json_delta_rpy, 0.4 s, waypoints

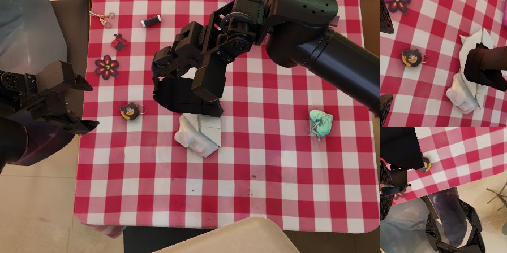R 485 67 263, 1 64 -77, 34 72 60, 9. L 441 230 165, 10 -53 -85, -98 -18 0, 82. Camera 189 16 995, 22 -1 -98, -7 -100 0

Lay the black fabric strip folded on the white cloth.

{"right": {"position": {"x": -6.8, "y": -45.6, "z": -69.8}, "rotation": {"roll": -4.5, "pitch": 0.4, "yaw": 8.2}, "grip": 0.00}, "left": {"position": {"x": -0.1, "y": 0.0, "z": -0.1}, "rotation": {"roll": 0.7, "pitch": 0.1, "yaw": 0.4}, "grip": 0.89}}
